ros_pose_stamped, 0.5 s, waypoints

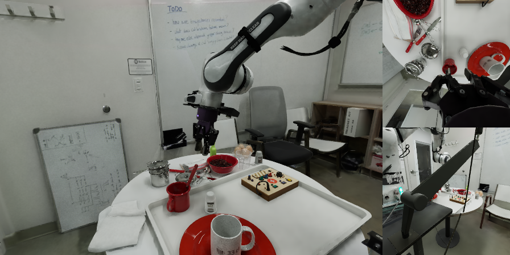R 675 165 220, 1 21 -98, -100 -3 -2, 45. Camera 119 489 480, 86 -44 -26, -47 -88 -4
pose: {position: {x: 0.6753, y: 0.1647, z: 0.2201}, orientation: {x: -0.714, y: 0.692, z: 0.067, w: 0.080}}
gripper: {position: 0.0446}

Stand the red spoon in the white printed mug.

pose: {position: {x: 0.6931, y: 0.1750, z: 0.2018}, orientation: {x: -0.720, y: 0.683, z: 0.088, w: 0.082}}
gripper: {position: 0.0449}
